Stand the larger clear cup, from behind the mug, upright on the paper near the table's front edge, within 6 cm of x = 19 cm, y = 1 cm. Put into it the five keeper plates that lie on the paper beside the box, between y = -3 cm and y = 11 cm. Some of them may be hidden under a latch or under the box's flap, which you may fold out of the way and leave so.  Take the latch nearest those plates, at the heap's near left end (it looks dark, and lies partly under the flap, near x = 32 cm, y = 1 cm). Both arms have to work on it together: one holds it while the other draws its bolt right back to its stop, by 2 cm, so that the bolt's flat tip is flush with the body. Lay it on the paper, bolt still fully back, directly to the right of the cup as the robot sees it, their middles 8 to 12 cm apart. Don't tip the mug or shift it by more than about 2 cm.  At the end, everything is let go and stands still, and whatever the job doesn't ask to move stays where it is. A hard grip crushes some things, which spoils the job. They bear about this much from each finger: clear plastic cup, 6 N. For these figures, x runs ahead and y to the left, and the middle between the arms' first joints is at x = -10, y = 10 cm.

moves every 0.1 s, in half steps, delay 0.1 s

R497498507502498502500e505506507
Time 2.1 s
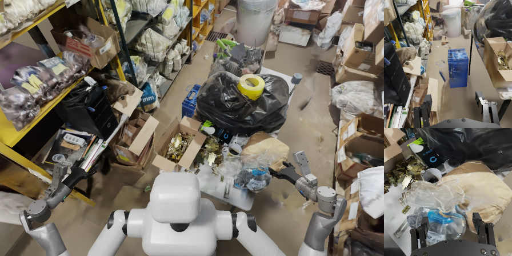C557 R603730351470560574592500538072e605735239 L388731352538525589592501460073e399743229

R492492524505492505500e517518530
R483484545507486509500e534530559
R474474565512480510500e544534584
R467462574513476508500e548526602
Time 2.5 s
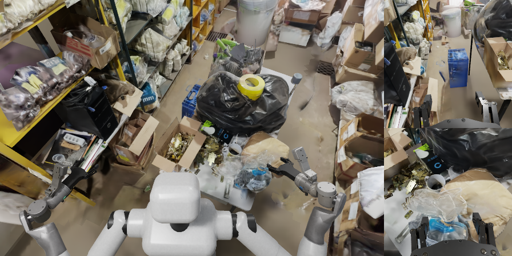C557 R599728359460555574589502546072e610738248 L388731352538525589592501460073e399743229

R464450577511476504500e548510610
R465444570508480499500e543492607
R471444559507484495500e532480590
R481452544505488493500e523476567
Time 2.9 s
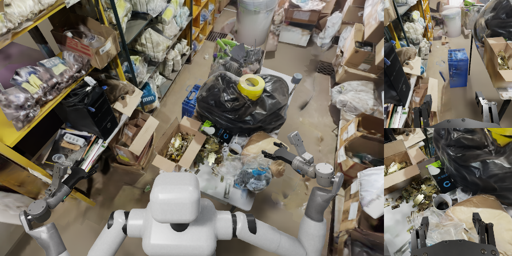C557 R592718372450551570581498559072e617739266 L388731352538525589592501460073e399743229

R490468526503494495500e514480540
R498484511e505492517
R503496504
hold
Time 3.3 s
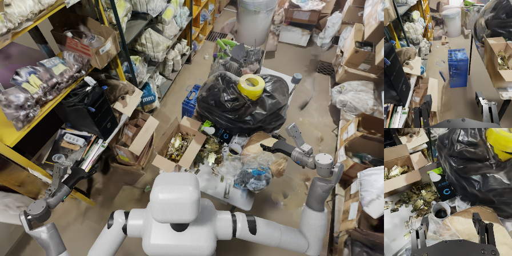C557 R591714375449551570579496561072e620737273 L388731352538525589592501460073e399743229

hold
hold
R500502502e500498500
R498504502500498500500e501500504
R495506507500496498500e501502506
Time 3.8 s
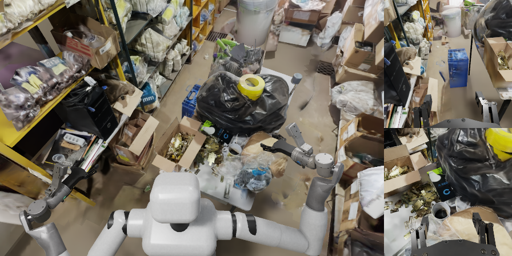C557 R591715376449551569579496562072e620737274 L388731352538525589592501460073e399743229

R492508511501496496500e502502512
R488510514501494496500e500504514
R484510515503492495500e501506516
R480512517503490495500e501506520
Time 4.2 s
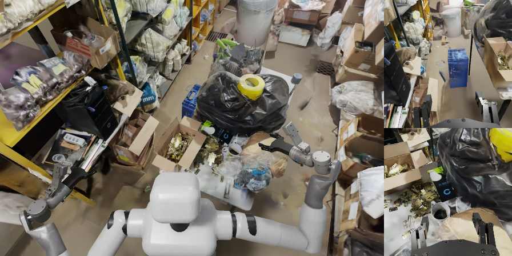C557 R589717378448552568576493564072e620737276 L388731352538525589592501460073e399743229

R477514522505488493500e500506524
R475514524505488491500e500504526
R472514525505488491500e500502528
R470514527504486489500e501500530
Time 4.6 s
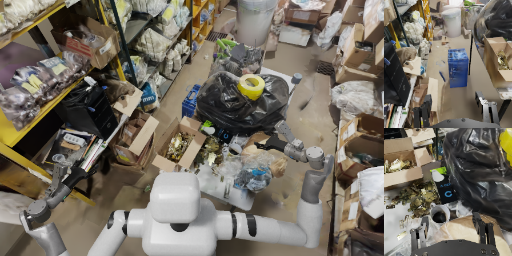C557 R584720383445553564570487570072e620738281 L388731352538525589592501460073e399743229

R468516527506484487500e501498532
R464516528506482487500e501496532
R464518528506482485500e501494534
R464516526507484483500e501492534
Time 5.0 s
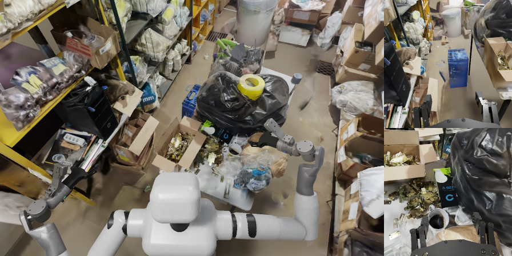C557 R577725389443557559558477578072e620737288 L388731352538525589592501460073e399743229

R463514524507482481500e501490532
R461516524507482481500e501486534
R465516524507482479500e501484532
R469518523507482479500e501480530
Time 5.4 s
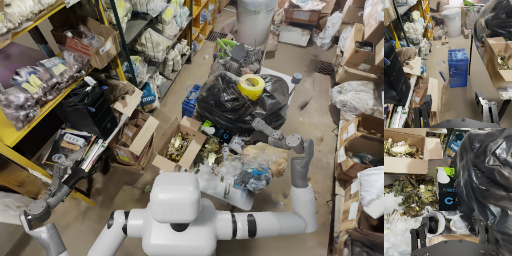C557 R569729394445563555544466583072e620735294 L388731352538525589592501460073e399743229

R471516521506482477500e500478528
R477518520508482476500e500478526
R480516517508482476500e499476522
R486518516506484475500e499474522
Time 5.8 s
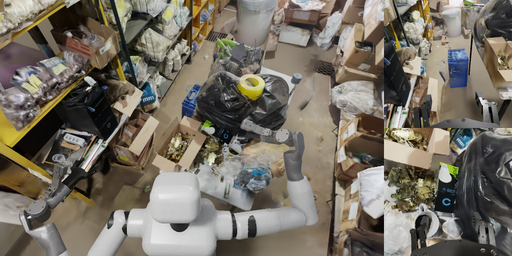C557 R565733397449569551529457586072e620731299 L388731352538525589592501460073e399743229

R490518516506486475500e499472520
R494516513506486475500e501472516
R500516512504486477500e500472514
R504514512504488477500e500472510
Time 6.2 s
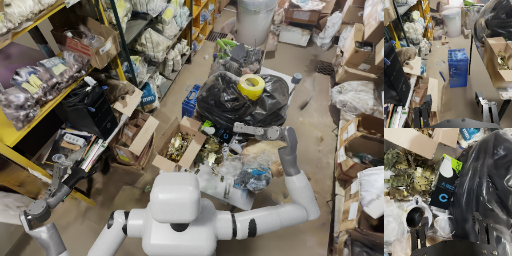C557 R564738400458576549510450586072e620725302 L388731352538525589592501460073e399743229

R510514511504490477500e501474508
R511514508504490477500e501474506
R515514508503490479500e501476504
R517510505503490481500e500478502
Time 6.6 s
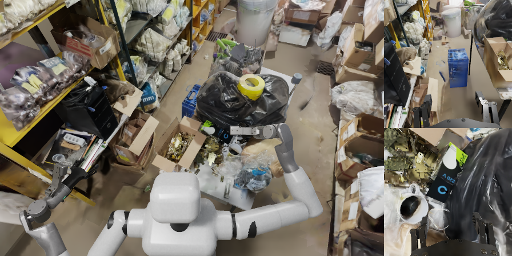C557 R567742401467581548495448585072e620720303 L388731352538525589592501460073e399743229

R519508505503492483500e500480500
R517510505501494484500e500482500
R517508505502496486500e500484500
R514506502502496488500e500486498
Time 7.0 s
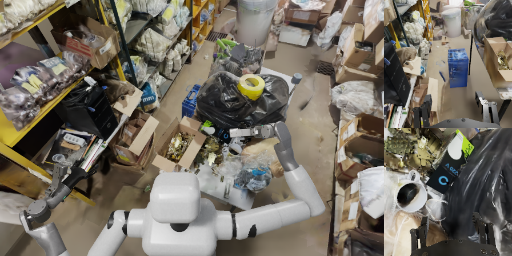C557 R570744402473584547487448585072e620717303 L388731352538525589592501460073e399743229

R514504502500496490500e502488498
R510504500501496492500e500492498
R508502501501496494500e500494498
Re500496498
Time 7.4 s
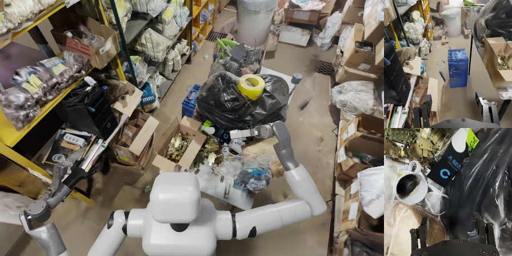C557 R573745402478585547482449584072e620715303 L388731352538525589592501460073e399743229

Re500498500
hold
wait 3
R499502504500498498500e498500502
R493510509501490494500e496498513
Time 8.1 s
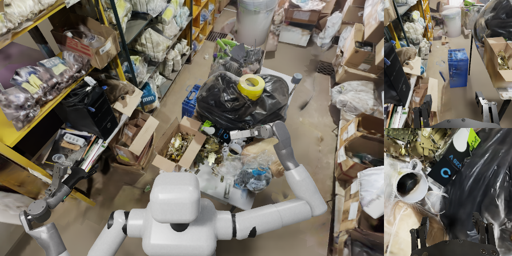C557 R573745403478586547479449584072e620715305 L388731352538525589592501460073e399743229

R486522516500480488500e492496524
R481534523499472482500e488494536
R476542530498464476500e483490547
R474548530497458470500e478486554
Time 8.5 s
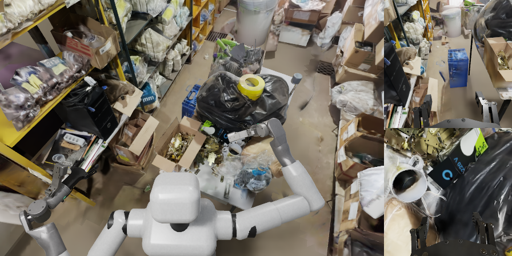C557 R570751407480588543458453578072e618713310 L388731352538525589592501460073e399743229

R478552530496452464500e473484557
R482554527496450462500e469480558
R490554524494448460500e466476556
R499548520491450457500e462474555
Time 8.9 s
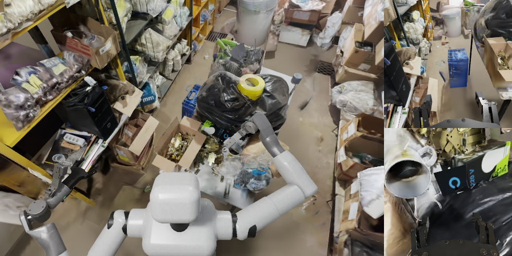C557 R567763412491593535423471557072e612710321 L388731352538525589592501460073e399743229

R507540519489452457500e459472551
R512532514490456459500e462472544
R518522513490462463500e465474536
R520514511491468469500e470478529
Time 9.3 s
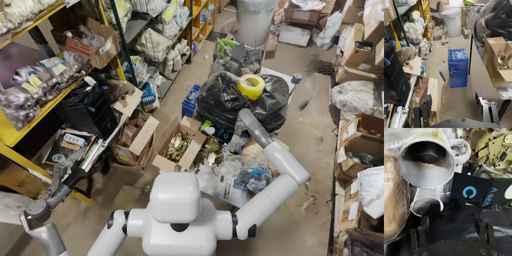C557 R570770415509596527404500529072e605705330 L388731352538525589592501460073e399743229

R518508509492478475500e477482522
R511504504496488485500e486488512
R505500503499494494500e495494505
hold
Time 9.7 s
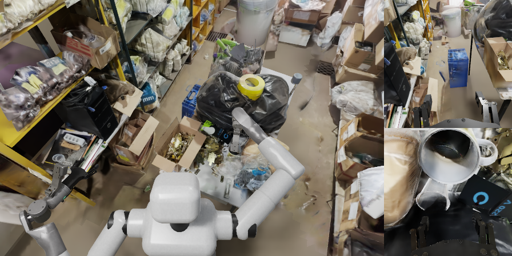C557 R572771416517595526402512518072e601702333 L388731352538525589592501460073e399743229

hold
hold
hold
R500504502500496500460
R500508502500492500460
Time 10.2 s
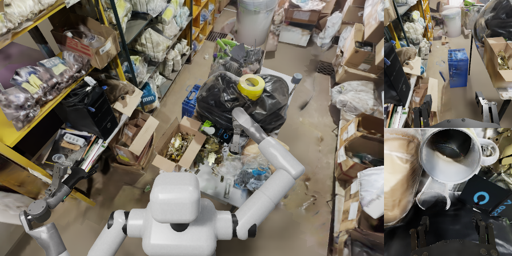C557 R572771417517595526402513517060e601702333 L388731352538525589592501460073e399743229

R502512502500496500460
R500514502500500500474e492476501
R500514502498500500486e488470502
R507508503500500498495
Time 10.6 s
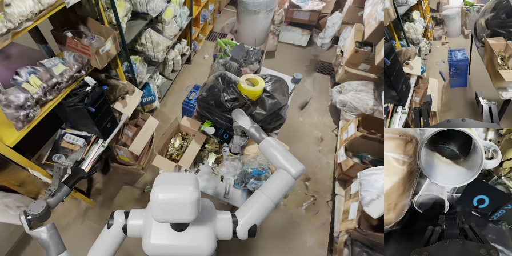C557 R573774417516595526402512515016e601701333 L388731352538525589592501460073e399743229

R505514503
R502518502
R502522500e492490503
R502520502e490486504
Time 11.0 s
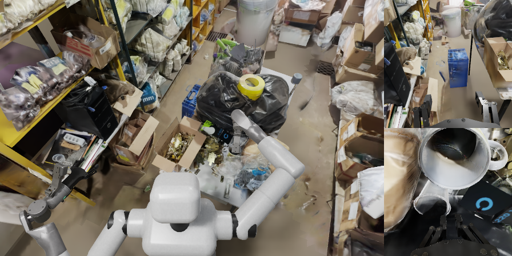C557 R573777417515595526402512515015e600699333 L388731352538525589592501460073e399743229

R505512503
R503510504
R501512504
R502514502
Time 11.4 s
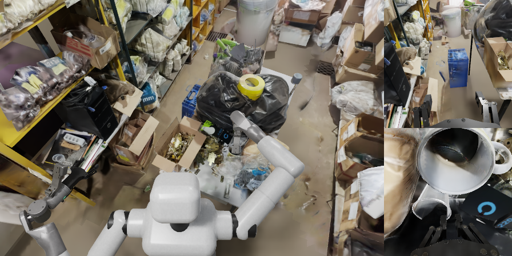C557 R574779418516595526402513515015e599698334 L388731352538525589592501460073e399743229

R502512502
R500512502
R500510502
R500510500
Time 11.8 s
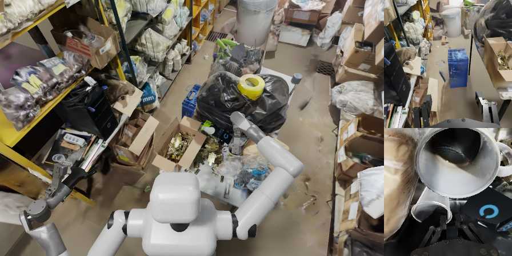C557 R574781418516595526402513515015e599699334 L388731352538525589592501460073e399743229

R500508500
R500506500e494492503
R500506502e494492503
R502504502
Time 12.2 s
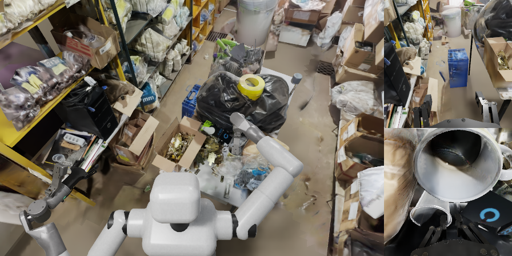C557 R574782418516595526402513515015e599699335 L388731352538525589592501460073e399743229

R500506502
R500508502
R500508500
R500508500
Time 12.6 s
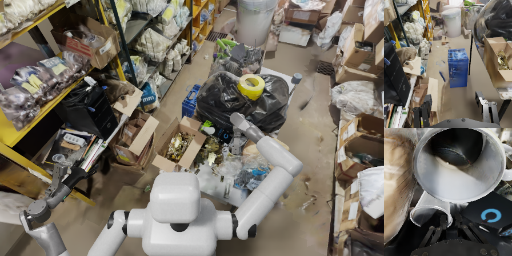C557 R575783419516595526402513515015e599699335 L388731352538525589592501460073e399743229

R500508500
R500508500
R500506502
R500504502
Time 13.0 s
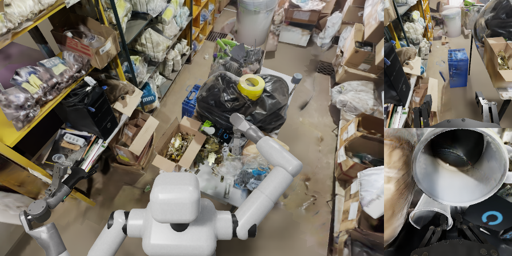C557 R575784419516595526402513515015e598699335 L388731352538525589592501460073e399743229

hold
hold
hold
R496502499500500500490
R493502497500500500490
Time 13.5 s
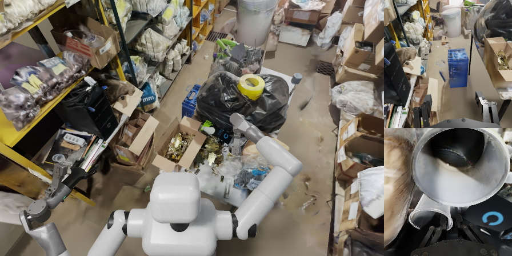C557 R575784419516595526402512515010e598699335 L388731352538525589592501460073e399743229

R495502495500500500495
R495502495
R497502496
R497502496
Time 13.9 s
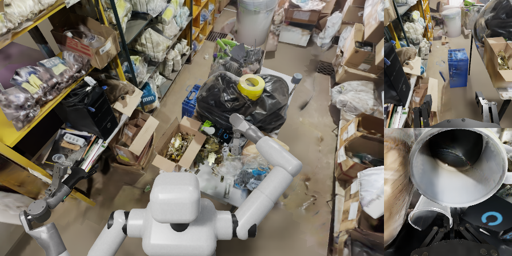C557 R574784419516595526402513516005e598699335 L388731352538525589592501460073e399743229

R487500492498498500507
R478498489
R472496490
R472492490
R479482493
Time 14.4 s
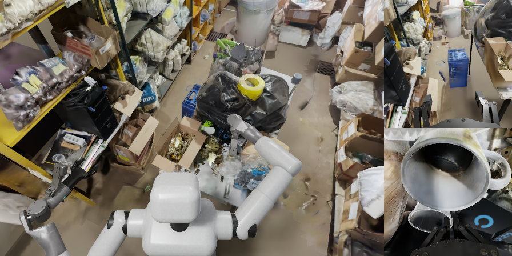C557 R570784416516595525402513515005e598698335 L388731352538525589592501460073e399743229

R485476496
R491470497
R493470497
R498468498
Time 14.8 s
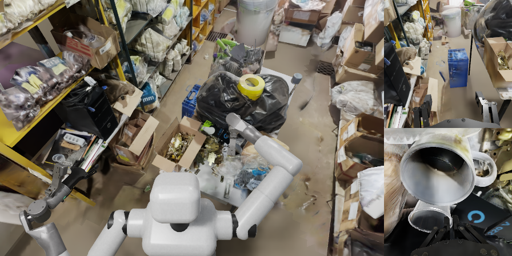C557 R569779416516595525402513515005e597695334 L388731352538525589592501460073e399743229

R498468498e495472493
R498468498e493468493
R500468498
R499470496
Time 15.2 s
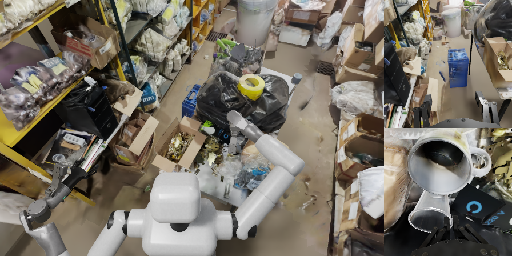C557 R568773415516595526402512515005e597692333 L388731352538525589592501460073e399743229

R497472496
R497472496
R499470496
R499470496e494474491
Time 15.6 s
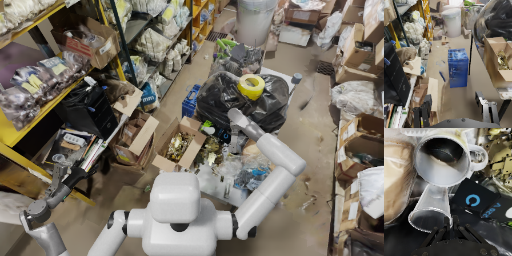C557 R568768414516595526402513515005e597689332 L388731352538525589592501460073e399743229

R497470496e493472491
R499470496
R499470496
R499472496
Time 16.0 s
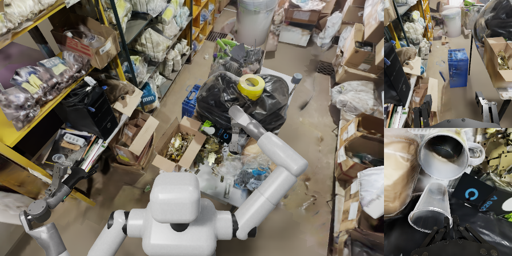C557 R568763413516595526402512515005e596686330 L388731352538525589592501460073e399743229

R499470496
R500482498
R500492500
hold
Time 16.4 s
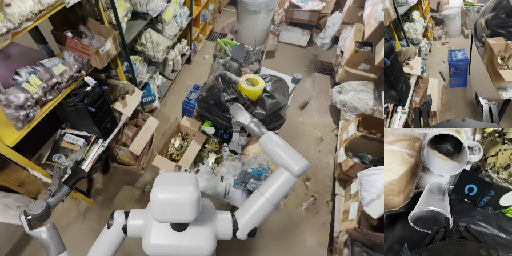C557 R568759413516595526402512515005e596684329 L388731352538525589592501460073e399743229

hold
R488498500e498498500
R459496494503500504500e492492503
R415496485505498507500e483484505
R380494470506494511500e475476506
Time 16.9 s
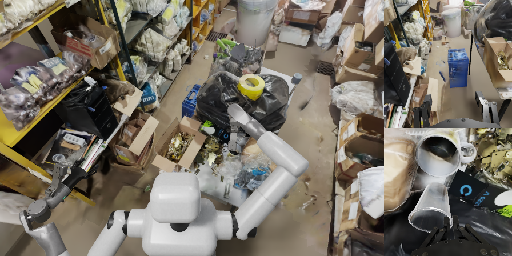C557 R561759411514595527402510516005e594682330 L388731352538525589592501460073e399743229

R357496452504494512500e467470507
R350500433504496510500e459466507
R352508410501496508500e452462506
R365518390499498506500e450462504
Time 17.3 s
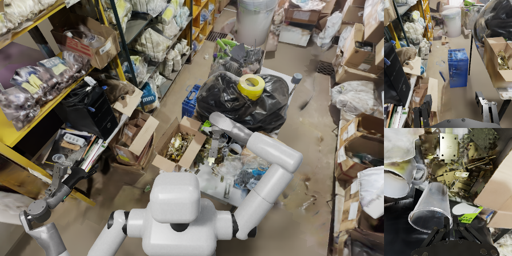C557 R528761395505596529401501516005e585675331 L388731352538525589592501460073e399743229

R390526378496500501500e448462502
R417532371495502497500e447464498
R445534371497504492500e449466496
R473534379498504488500e452468493
